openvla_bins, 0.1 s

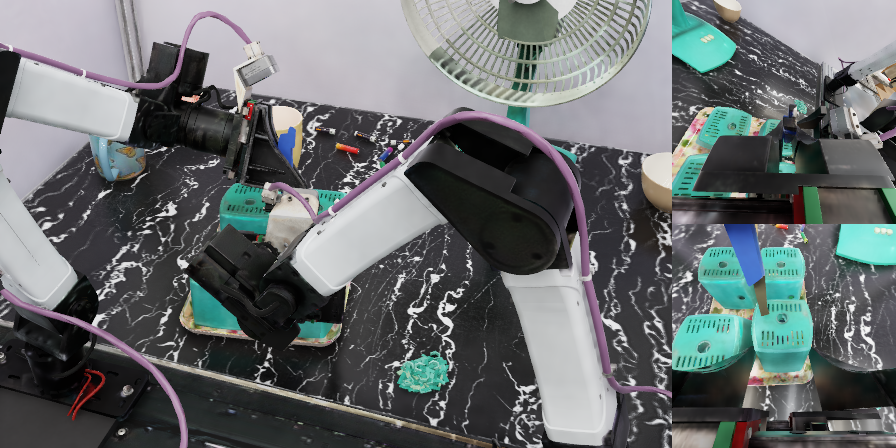R -49 81 961, 15 -25 96, 99 9 -13, 86. L -49 -54 942, 97 24 2, -5 25 -97, 11. Camera 714, 0 -79 -61

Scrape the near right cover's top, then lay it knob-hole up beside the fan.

128 128 128 128 128 128 255 128 130 128 128 128 128 0
